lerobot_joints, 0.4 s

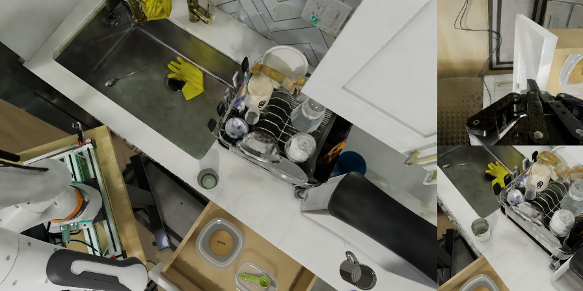R joints -64 -8 1 -159 41 161 -47, 192 -381 208, 26 -12 -96, 78 61 14, 0. Camera 473 -203 1171, 8 22 -97, 94 -34 0
{"j1.pos": -64.0, "j2.pos": -7.6, "j3.pos": 1.1, "j4.pos": -159.0, "j5.pos": 41.1, "j6.pos": 161.3, "j7.pos": -46.8, "grip.pos": 0}

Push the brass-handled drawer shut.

{"j1.pos": -61.9, "j2.pos": 3.6, "j3.pos": 1.0, "j4.pos": -153.6, "j5.pos": 53.3, "j6.pos": 161.5, "j7.pos": -54.6, "grip.pos": 0}
